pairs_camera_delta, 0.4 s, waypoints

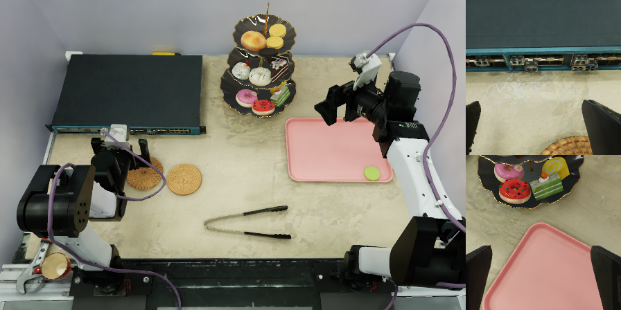R 253 -141 897, -50 -52 70, 86 -43 29, 87. L -302 -30 1032, 0 -75 66, 100 3 4, 88. Camera 954, 1 -47 -88

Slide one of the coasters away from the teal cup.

R: position x=+32 y=+27 z=-21 rotation rx=-1.5 ry=+11.6 rz=+16.5 grip=+1 | L: position x=+0 y=+0 z=+0 rotation rx=+0.1 ry=+0.0 rz=+0.0
